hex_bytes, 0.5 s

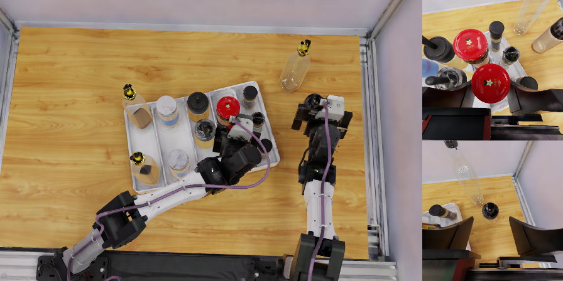R 297 1301 418, 16 35 92, 98 0 -17, 90. L 72 1363 364, 17 51 84, 98 1 -20, 67. Camera 1465, 0 97 25, 100 0 0

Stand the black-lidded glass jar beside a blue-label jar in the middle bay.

7F97FD7FE80080080000081B80D8017F580A80313B
